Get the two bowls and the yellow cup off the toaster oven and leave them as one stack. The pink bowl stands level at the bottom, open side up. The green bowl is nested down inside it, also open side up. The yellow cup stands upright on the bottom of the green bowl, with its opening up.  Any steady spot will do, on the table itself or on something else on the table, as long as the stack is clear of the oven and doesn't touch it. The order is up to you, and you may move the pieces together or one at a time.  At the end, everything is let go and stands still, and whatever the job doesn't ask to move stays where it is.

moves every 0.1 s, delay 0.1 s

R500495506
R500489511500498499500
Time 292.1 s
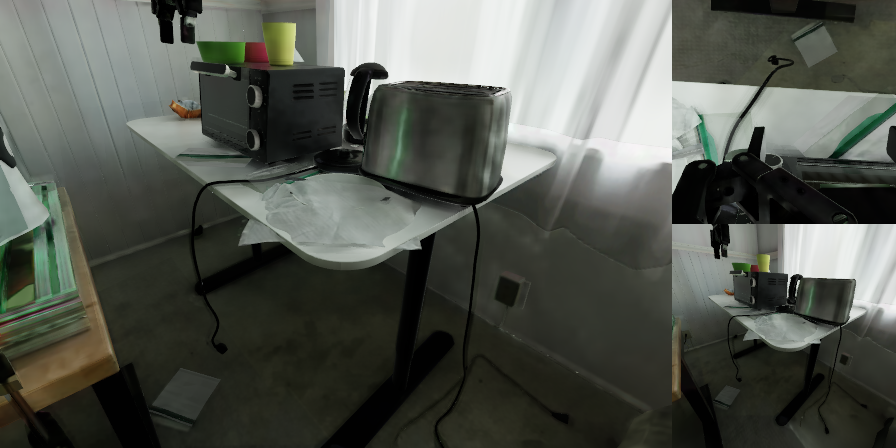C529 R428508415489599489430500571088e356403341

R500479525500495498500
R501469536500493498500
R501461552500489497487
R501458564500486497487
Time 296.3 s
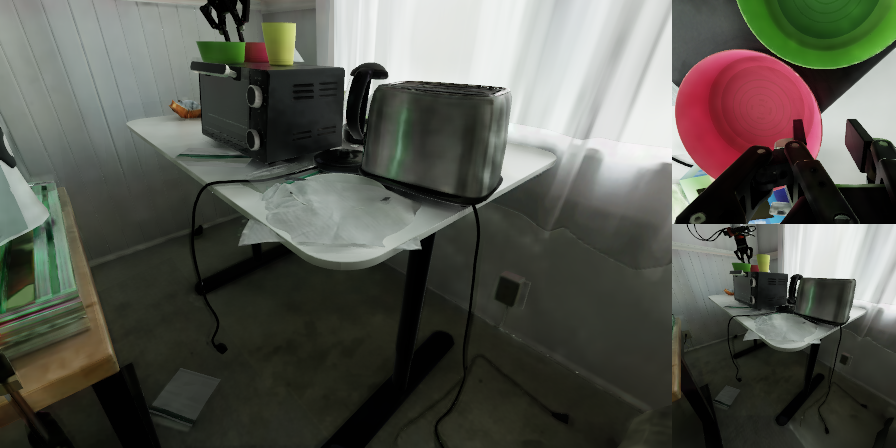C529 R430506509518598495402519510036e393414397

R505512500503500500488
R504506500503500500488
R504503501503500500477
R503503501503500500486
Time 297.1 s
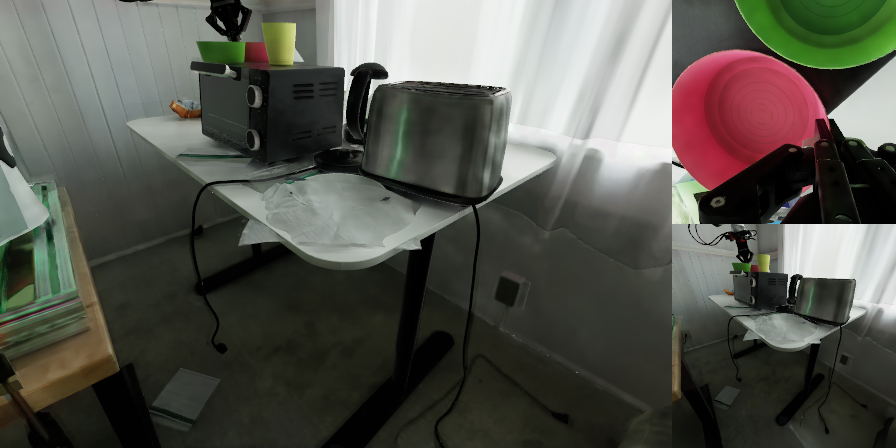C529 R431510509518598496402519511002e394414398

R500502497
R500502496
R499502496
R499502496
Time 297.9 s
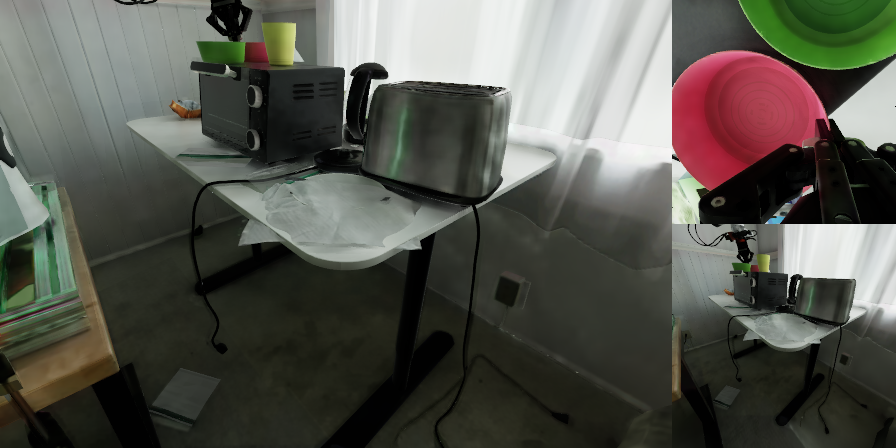C529 R431509509519598498402519511002e393414397

R498502499
R498502499
R498494499
R498485499
R498466499
R498448499
R489435502
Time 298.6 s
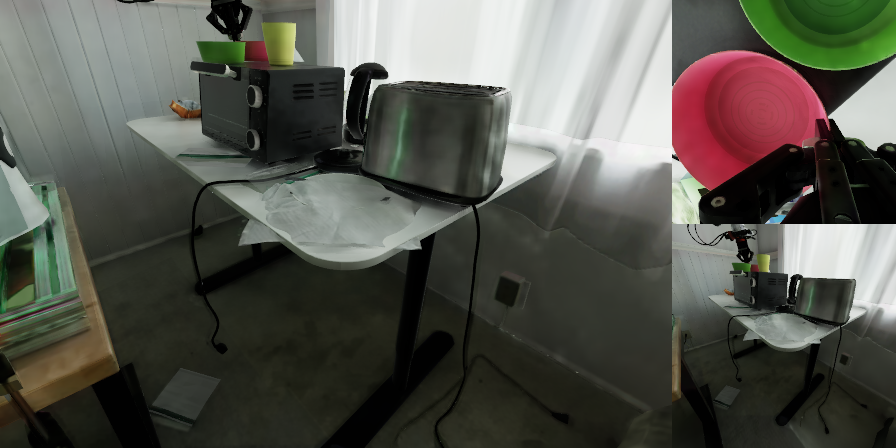C529 R432507509519598499403519512002e393413396

R480430506
R457446515498497501498
R438463522498497501498
R423482527498498501498
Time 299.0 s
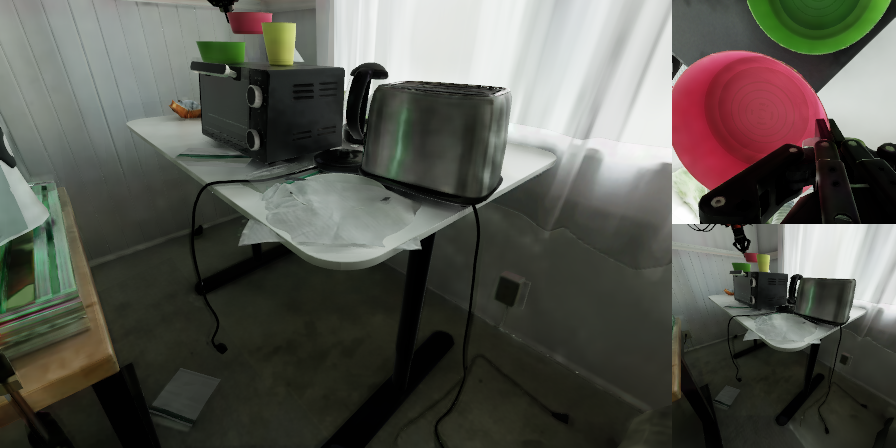C529 R426491510519598500403519512002e389411394

R416493530
R422512531
R431528531
R453551525497501499498
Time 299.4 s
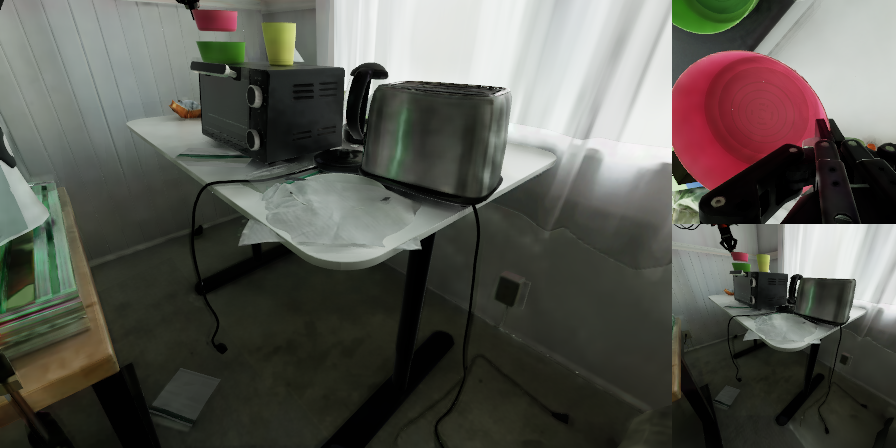C529 R400492517517598500402517510002e385412397

R470566522
R487578520
R496583515
R501584512
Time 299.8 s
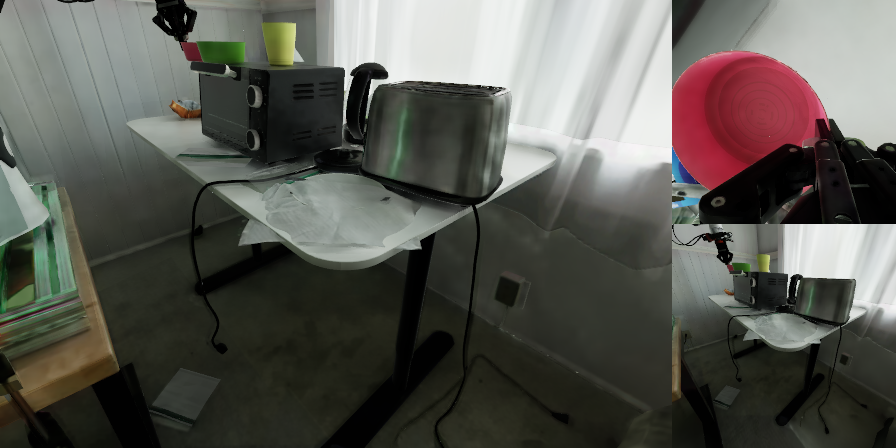C529 R389513520517599497402517511002e385418406

R501583510
R500579510
R499575511501500497498
R499562512502500497498
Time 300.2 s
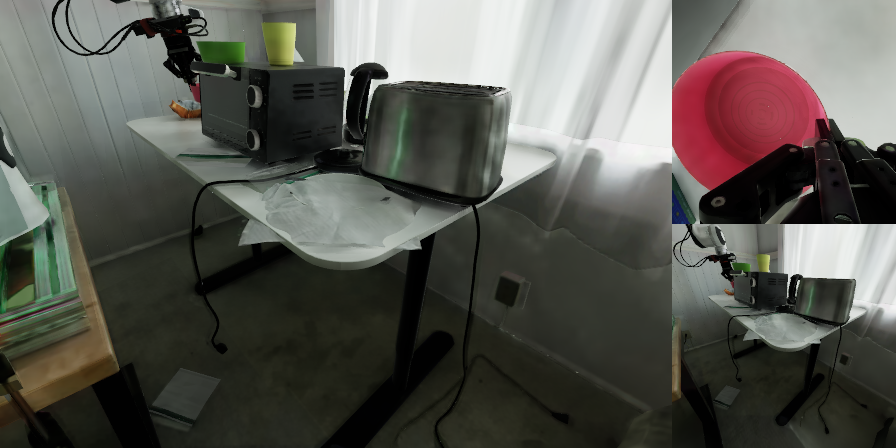C529 R390541520516599496402517511002e388425413

R499551513502499497498
R499533513502499497498
R500521514501499497498
R500512514501500497498
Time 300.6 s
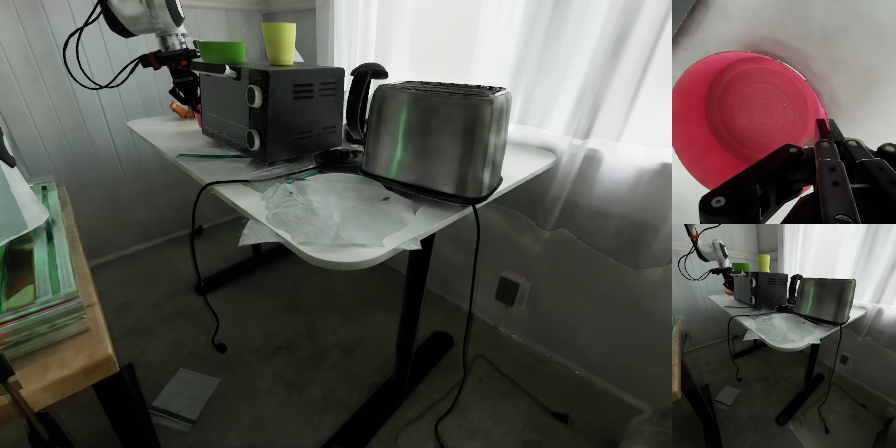C529 R390558519516599496402516511002e389432419

R501508515502500497498
R501504516502500497498
R501504515502499497498
R501503514
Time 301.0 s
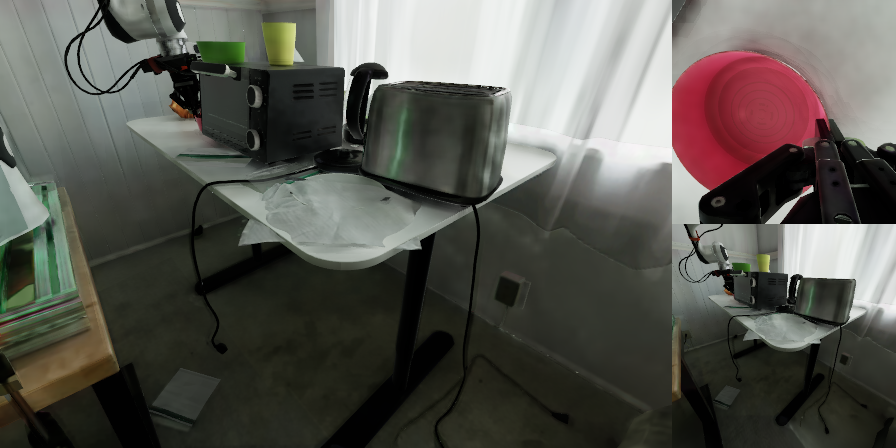C529 R390560519517599497402517512002e389433420

R500503514
R500503514
R500503513
R500503512
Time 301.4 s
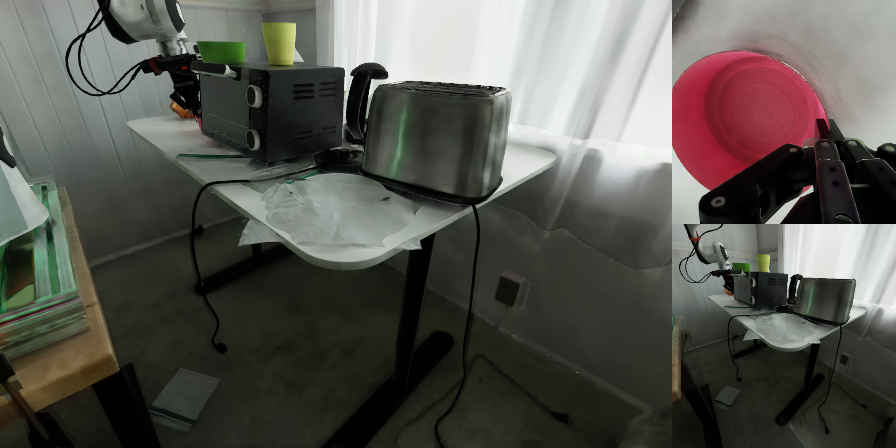C529 R390560520518598497402518511002e388434420

R500502510
R500502506
R500501503
hold
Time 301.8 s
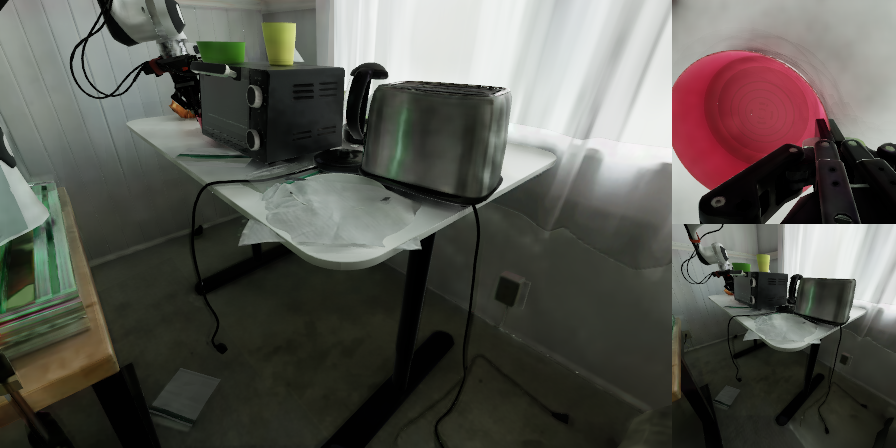C529 R390560523519598499402519511002e388435421

R501501498
R501501497
R501501496
R500501496
R500501496498500500514
